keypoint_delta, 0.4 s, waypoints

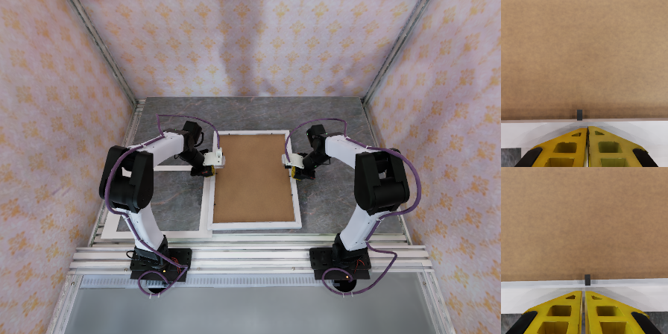R 176 814 422, -43 90 -2, 2 3 100, 0. L -153 810 431, 42 91 -3, 1 -4 -100, 0. Camera 852, 0 87 49, 100 0 0

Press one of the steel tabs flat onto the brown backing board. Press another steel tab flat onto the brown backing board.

R501482500505503504504502504 L499487501496503507496502507
